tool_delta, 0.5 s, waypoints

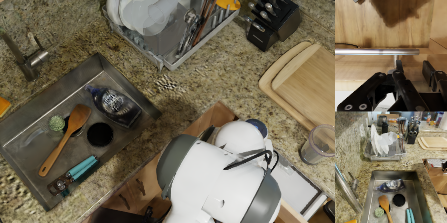R 240 1218 373, 1 100 0, -68 1 73, 36. Camera 1319, 0 90 44, 100 0 0

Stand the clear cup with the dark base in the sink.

R482478406499502500501
